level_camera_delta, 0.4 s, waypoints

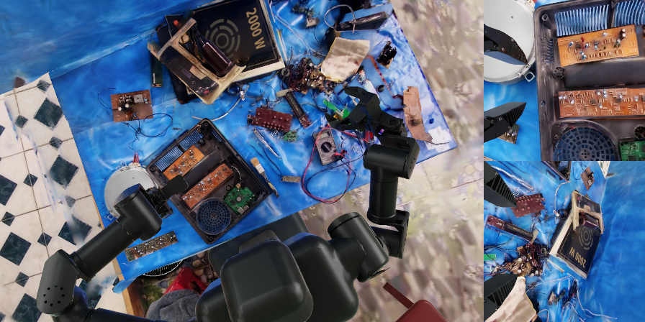R 284 1196 288, -63 59 50, 63 1 78, 94. L -276 1321 -37, 0 100 0, 57 0 -82, 59. Camera 1401, 0 100 8, 100 0 0

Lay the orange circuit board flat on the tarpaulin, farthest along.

L526501585500487500507
